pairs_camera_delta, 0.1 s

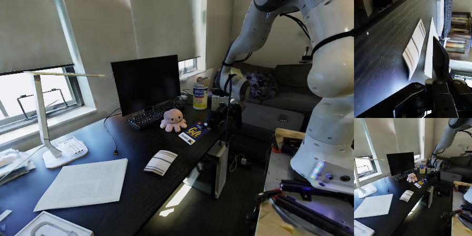R 131 53 800, -72 57 -39, -28 -75 -60, 2. Camera 502, -5 -90 -43

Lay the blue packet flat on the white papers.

position x=-31 y=-2 z=-21 rotation rx=+1.1 ry=+1.1 rz=-2.8 grip=-2
